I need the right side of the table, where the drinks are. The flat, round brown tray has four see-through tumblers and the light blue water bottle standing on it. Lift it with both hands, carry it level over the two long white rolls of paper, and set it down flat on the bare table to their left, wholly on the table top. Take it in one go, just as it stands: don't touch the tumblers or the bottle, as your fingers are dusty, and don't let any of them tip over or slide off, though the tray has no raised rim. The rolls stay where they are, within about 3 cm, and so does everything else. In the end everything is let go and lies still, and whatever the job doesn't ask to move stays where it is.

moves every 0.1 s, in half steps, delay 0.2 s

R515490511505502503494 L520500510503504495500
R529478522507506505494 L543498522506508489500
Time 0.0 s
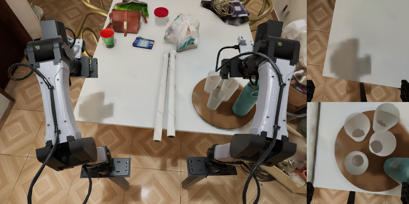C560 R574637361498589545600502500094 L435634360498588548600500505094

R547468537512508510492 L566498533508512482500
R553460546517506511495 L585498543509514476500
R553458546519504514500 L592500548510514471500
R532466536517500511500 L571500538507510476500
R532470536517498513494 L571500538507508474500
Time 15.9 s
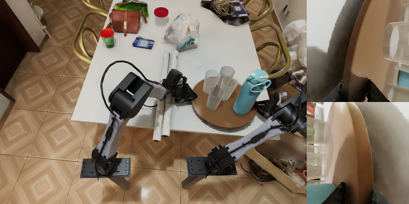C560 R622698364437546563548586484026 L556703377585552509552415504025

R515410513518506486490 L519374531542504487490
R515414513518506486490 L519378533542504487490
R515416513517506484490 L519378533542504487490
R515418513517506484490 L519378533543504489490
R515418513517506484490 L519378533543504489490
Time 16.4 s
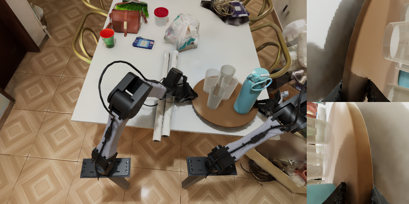C560 R622695364437546562547587484025 L556701377585552508552415505025

R515424513518506486490 L519384533542504487490
R513440512516506487490 L516398529540504487490
R512464510512504489490 L514418526537504490490
R509490506507504492490 L512440518529504492490
R511510504 L511458512523504493490
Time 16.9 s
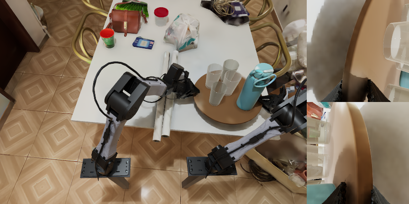C560 R623685365440545566550585488025 L557693379586550511550414499025

R511518502 L510468508519504494490
R510518500 L510470508519504494490
R510518500 L510470508517504494490
R508518500 L509472506517504494490
R508518500 L509474506515504493490
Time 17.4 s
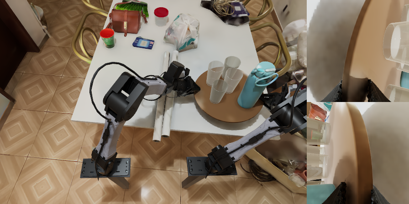C560 R623683366441543568551586490025 L557690380586549513550414495026

R508520498 L509476504513504493490
R508518498497498495490 L509478502509504492490
R508516498499498494490 L508480500507504492490
R506514499498498492490 L508480498505504493490
R506514499499496494490 L508482498505504493490
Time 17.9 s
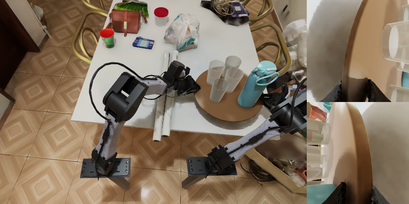C560 R623683366441543568549586489025 L557689381586549516551414492026

R504514499499496494490 L506484499503504493490
R505512497499496494490 L505484497503504493490
R505512497499496494490 L505484497501504494490
R504512497499496494490 L505484497501504494490
R502512500499496494490 L504484497501504494490
R496512501499496494490 L497484496501502494490
R490512500499496494490 L489482498
R477514505499494494490 L475480497501500494490
R461514508497492495490 L458478496499498494490
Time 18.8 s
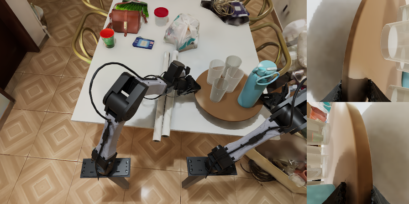C560 R624683366441543569549586488025 L557689382586549517551414490026

R442508514498488492490 L438476497499494494490
R431498521502486489490 L426472499496492493490
R421492525503484487490 L418470499498490492490
R417492526505482487490 L414470498498490490490
R437496519503486487490 L434476498498492490490
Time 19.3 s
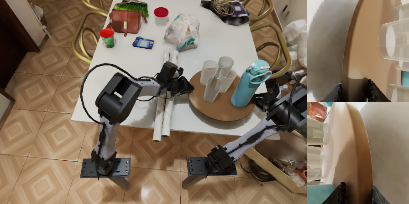C560 R614686368437542565546588487025 L547689381584551520553416492026

R434502518503486487490 L436482495498492488490
R430506517501484485490 L431488492496492489490
R431508514499484486490 L430488488494492489490
R424506520501482487490 L424486489494490489490
R423506520501482487490 L424486489496490489490
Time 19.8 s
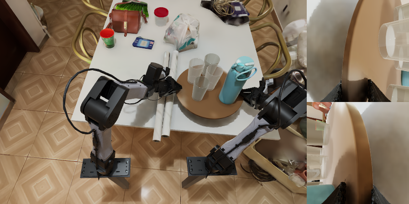C560 R600684373432542561547588493026 L532687380582550528554416495026

R428510517501482485490 L428490489496490489490
R426512518499482486490 L428492487494490489490
R424512518499482486490 L426492487493490487490
R428514515499484486490 L430494486493490487490
R424514516499484486490 L428496487493490487490
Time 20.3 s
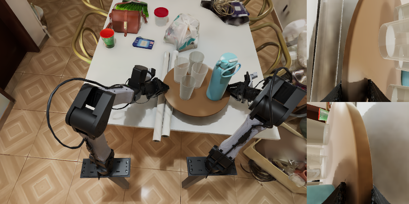C560 R584683378426541554547588498026 L516685378578550537554416499026

R424516516499482486490 L426498487493490487490
R428518515499484486490 L432498486491490488490
R424520516499482484490 L430500486491488488490
R421520515499482484490 L425504485489488488490
R423522514497484484490 L429506484487488488490
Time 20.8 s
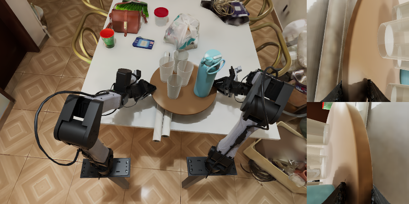C560 R568682384421539547546588505026 L500683377575548545553415501025

R419524513497484484490 L428508480485488489490
R417526513498484482490 L428510480485488489490
R421526513498484482490 L428512480485488487490
R419526513498484482490 L430512480485488487490
R417528513498484482490 L430514478485486487490
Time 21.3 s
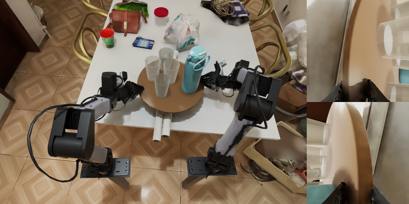C560 R552681389416538538545589510026 L485682375570547553553415505025

R419530515498484482490 L432514479485486485490
R416530520498484482490 L430516480485484485490
R413532524498482482490 L431516482485484485490
R414538526499482484490 L431516482485484485490
R411544525497482484490 L431520482483482485490
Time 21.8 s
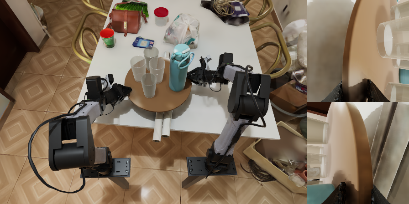C560 R536680393413539530545588516026 L471681373565546560552415508025

R411546523497484484490 L432522479480482484490
R413546522497484484490 L432522478482482483490
R411544523499484484490 L432520479482482483490
R409544525499484484490 L432520479484482481490
R409542525499484484490 L433518481484482481490
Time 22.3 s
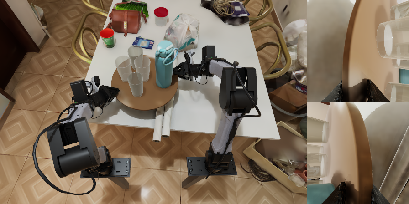C560 R519680398410539519543588521026 L456681371558545567551415513025

R409542525501484484490 L433516481484482481490
R411542525499484484490 L435514483484482481490
R415542522499486484490 L437514485483484479490
R415542522498486482490 L438514486485484479490
R415542522500486482490 L436516489485484479490
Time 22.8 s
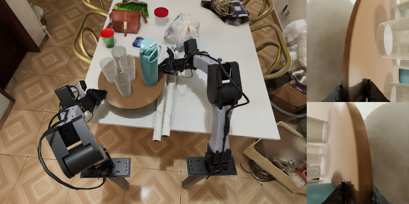C560 R499680404408538506539588528026 L441681368548545575549415520025

R426546520500490482490 L447520491485486477490
R428554517498490482490 L449526488485488477490
R428560517498490480490 L446530487484486475490
R432568516500490480490 L449542488484486475490
R441578512500492480490 L459550488486490474490
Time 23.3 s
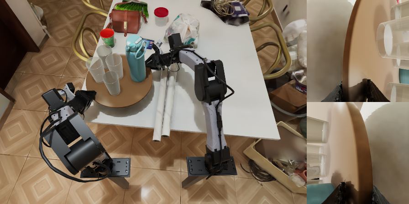C560 R485680408407538498535588532026 L430681367540545580548416524025

R461588508500496480490 L474562491488492474490
R473592508502498481490 L480566494488494474490
R485592505505500483490 L489570496491496475490
R490594502506500482490 L494574493493496477490
R490592502509500484490 L498576492495496477490
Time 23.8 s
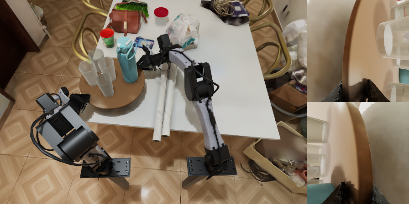C560 R475687410408539491534589531026 L422687366536547580546416529025

R492592500509500484490 L502576489495496477490
R494588499507500484490 L504572489493496477490
R495586497507500484490 L505568487493496477490
R495582495507500486490 L505566485491496477490
R495580495507500486490 L505564483491496477490
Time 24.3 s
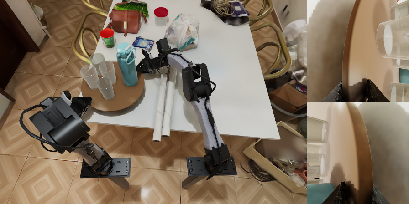C560 R474694411409540491535588531026 L422695367537546581545415528025

R497572495505500487490 L506554482491496477490
R497570495505500487490 L506552482491496477490
R496572493505500487490 L508554482491496477490
R496572493505500487490 L508554480489494478490
R496576493503500485490 L510556478489494478490
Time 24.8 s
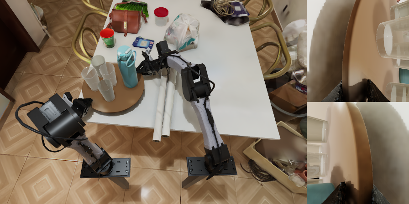C560 R474697411409540492535588532026 L421699368537546581545415527025

R496578491503500485490 L510558478487494476490
R498576490503500485490 L510558478487494476490
R498574490503500485490 L510554478487494476490
R498568490503500485490 L510548478487494476490
R498566490503500485490 L510546478487494476490
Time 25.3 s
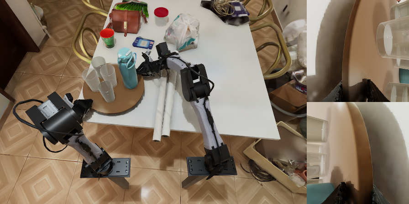C560 R474700412409540492535588533026 L421701368537545581546415526025

R498564490503500485490 L509544476487494476490
R498564490503500485490 L509544476487494476490
R498564490503500485490 L512542477487494476490
R500560492503500485490 L514534479487494478490
R501550494501500487490 L513526483488496480490
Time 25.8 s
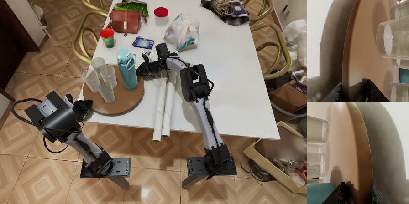C560 R474702411409540492536587533026 L421703368537545581545415526025

R502538498504500489490 L512512489490496482490
R502534500506500489490 L512512489490496482490
R502532500506500491490 L512512489490496484490
R502532500504500491490 L512512491490498484490
R502528500506500491490 L512512491491498486490
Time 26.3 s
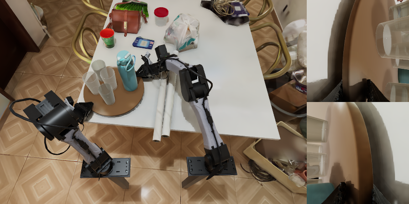C560 R474704410409541491537587532026 L421706366538544581543414527024

R502526500506500491490 L512512491491498488490
R502526500504500491490 L512512491490498490490
R502524500504500491490 L511512492490498492490
R502524500502502491490 L509512492491498494490
R502524500502502491490 L509512492491498494490
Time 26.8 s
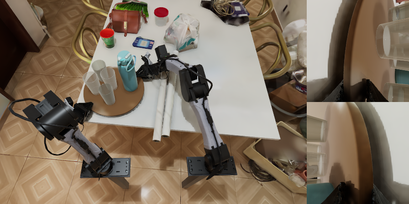C560 R474705410410542491537587533026 L421705366538543582540413528023

R502524500502502491490 L507512492491498494490
R502524502502502491506 L506512491493498495506
R505524503502502491500 L504512489493500495500
R505520503503502493514 L504510489493500495514
R504518501496504493500 L502508491493500497500
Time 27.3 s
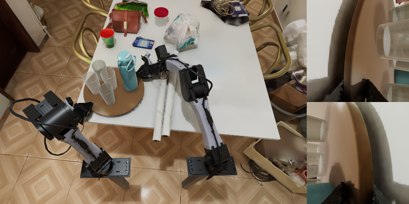C560 R474705410410542491537586534027 L421705366538543582539412528022

R510510498483506495509 L498500492493500497510
R519502492465510499500 L492498489494498499500
R529492490454510504515 L485488489494498499515
R534482489447510509514 L481480490496498501514
R538476488443512510521 L475476487494496501521
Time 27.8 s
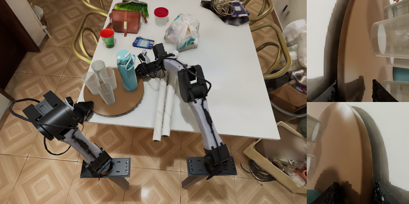C560 R471705414412548499539573555043 L421704366540541582540412525039

R537472480440512515514 L474476485494496499515
R539464482438516517523 L477470487496496501523
R541460481439518519516 L481470488496498499516
R543456483438522517520 L487466488496498499523
R544454485440524517512 L490462492498498498516
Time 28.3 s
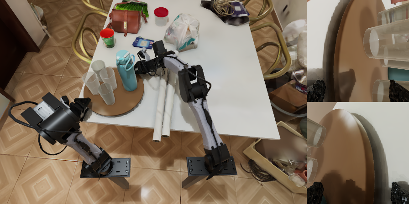C560 R471702416413549501540571557078 L418700365539542582540412526074

R545438489440524517507 L490448490498498498508
R545420491442524516500 L487436488
R543386491444522518500 L483410487
R541352489445522522500 L487394484
R531354483448516525500 L495422485496500493500
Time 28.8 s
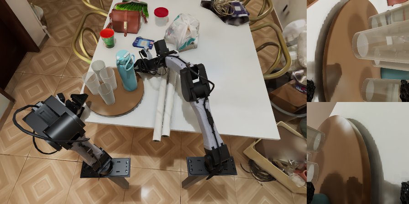C560 R474700418414551506546572551093 L416692364538543582542413526093

R525334484455514528500 L503430483494500491500
R520354479457510529500 L508462482493500487500
R522350477455512530500 L505444483494500489500
R521368475453510530500 L501452485496498493500
R521380475453510530500 L500458490
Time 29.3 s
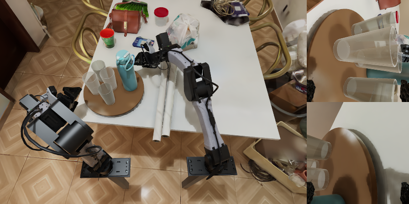C560 R477691420416553511551572546093 L413679364538543582542413526093

R521392473455508530500 L504476489
R520400469455506530500 L504484491499500494500
R518402470457506529500 L500484492
R519400472457506529500 L499482494
R512406471460504531500 L499484496
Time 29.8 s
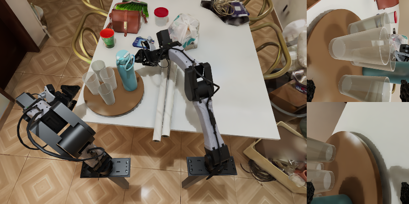C560 R477687421416553512552573543093 L413675363539544581541413527093

R499422467463500530500 L502490498
R484446464465494528500 L502494498
R476470462468492525500 L500496498
R477486468470492521500
R482496473475492518500
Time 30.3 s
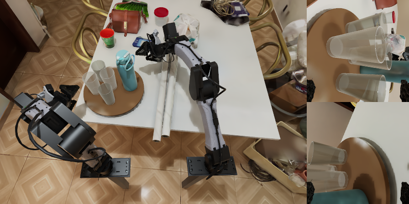C560 R482676422414549514551578536093 L413674362539543581540412527093

R485498479481494514500
R489502486488494511500
R492506491491496506500
R495510495
R496512499
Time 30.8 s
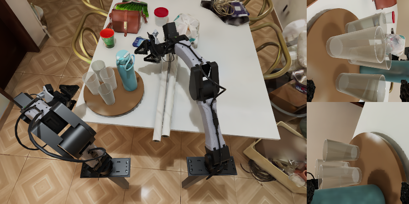C560 R481673419410544508544585528093 L413673362539543581540412527093

R498514500
R498514500
R498514502
R498514502
R498514502
R498510502
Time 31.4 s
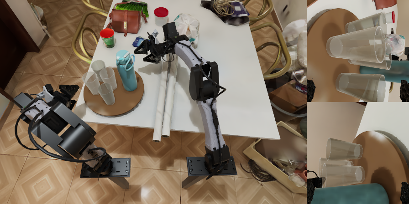C560 R480673418410543506543586527093 L413673362539543581540412527093

R498504500
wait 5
R502498502
R502498502
R500498502
R502498502
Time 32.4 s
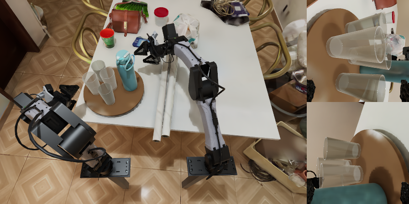C560 R480675418410543505543586527093 L413673362539543581540412527093

R502498502
R502498502
R500498502
hold
hold
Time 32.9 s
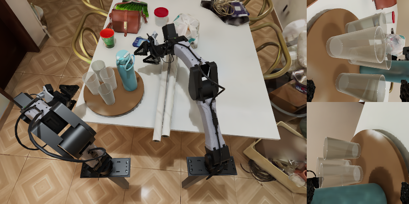C560 R480675418410543505543586527093 L413673362539543581540412527093

hold
hold
hold
hold
hold
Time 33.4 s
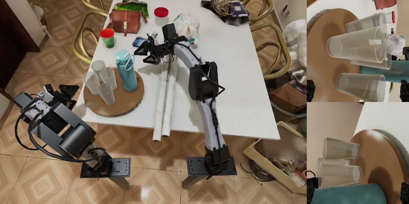C560 R480675418410543506543586527093 L413673362539543581540412527093

done
